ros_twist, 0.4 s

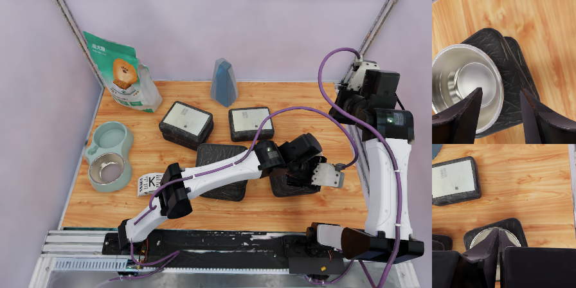R 317 -318 340, 79 1 -62, -7 -99 -11, 0. L 181 -263 187, 4 -73 -68, -91 26 -33, 45. Camera -156 6 947, 51 2 -86, 2 -100 -1

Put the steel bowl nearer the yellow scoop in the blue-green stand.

right_twist: {linear: {x: 0.000, y: 0.000, z: 0.000}, angular: {x: 0.00, y: 0.00, z: 0.00}}
right_gripper: {position: 0.000}
left_twist: {linear: {x: -0.001, y: -0.002, z: 0.000}, angular: {x: -0.01, y: 0.00, z: 0.00}}
left_gripper: {position: 0.045}
